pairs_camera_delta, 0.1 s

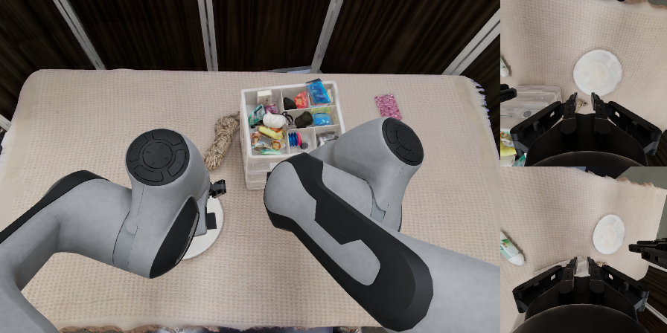R 61 55 705, -40 27 88, -91 -20 -35, 22. L -113 61 691, -3 22 97, -99 11 -6, 30. Camera 860, 2 -35 -94

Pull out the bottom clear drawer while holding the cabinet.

R: position x=+21 y=-22 z=-14 rotation rx=-1.7 ry=+4.7 rz=-5.4 grip=+1 | L: position x=+27 y=+2 z=+20 rotation rx=+3.5 ry=-0.4 rz=+0.3
